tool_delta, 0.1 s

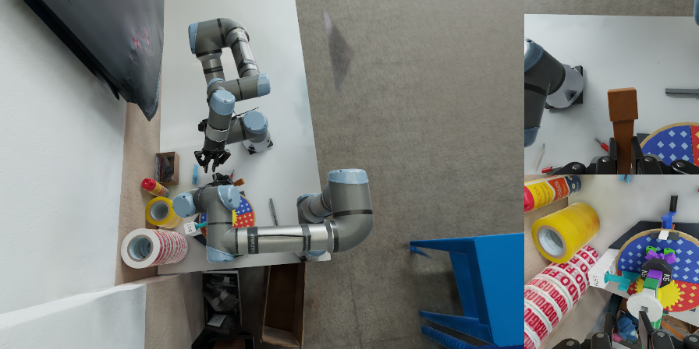R -204 1045 308, -26 83 -50, 89 40 20, 27. L -124 1090 252, 35 85 39, 35 27 -90, 15. Camera 1429, 0 96 26, 100 0 0

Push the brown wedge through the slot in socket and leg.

R487499496502495494499 L490506478500503502485
